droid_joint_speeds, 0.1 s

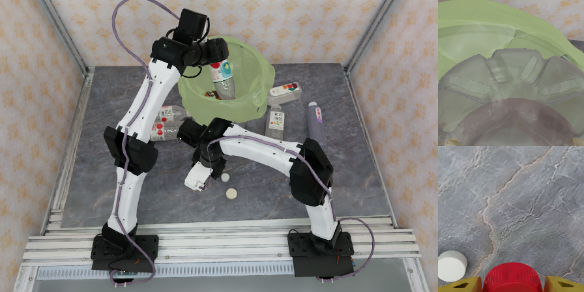R joints 58 117 99 -65 -2 -93, 218 54 95, 2 12 -99, 49 87 12, 30. L joints -23 128 148 -58 6 -31, 515 22 313, 65 -44 -62, -15 -87 46, 53. Camera -151 37 947, 48 -3 -88, -2 -100 2

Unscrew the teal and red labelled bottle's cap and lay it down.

[0.03, 0.19, -0.14, 0.25, 0.01, 0.01, 1.00, -0.16, 0.28, -0.07, -0.07, -0.09, 0.88, 0.86]
